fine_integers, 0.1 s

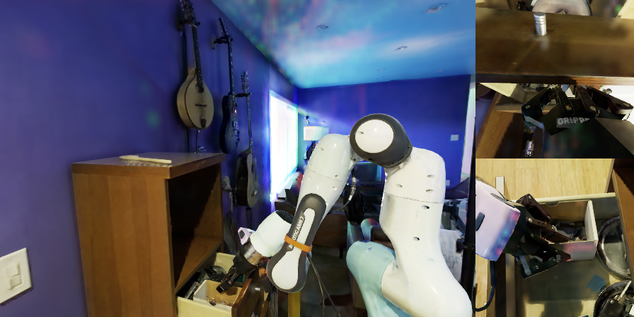R 488 -34 176, 64 5 -77, -10 100 -1, 27. Camera 119 612 699, 41 -90 -12, -91 -41 -3
48792,-3420,17631,-1260,24425,296,2736

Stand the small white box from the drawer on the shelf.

49029,-2973,17320,-1114,24486,379,283
